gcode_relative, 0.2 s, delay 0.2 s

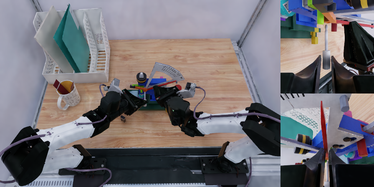R 292 -23 176, 97 20 -12, -1 -49 -87, 6. L 239 43 151, 69 -62 -36, 0 -50 87, 13. Camera -200 51 920, 53 0 -85, -1 -100 -1

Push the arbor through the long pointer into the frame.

T1 G91 G1 X0.0 Y0.1 Z0.3 A0.0 B0.0 C0.0 S0.0
T2 G91 G1 X0.0 Y0.0 Z0.0 A0.0 B0.0 C0.0 S0.0
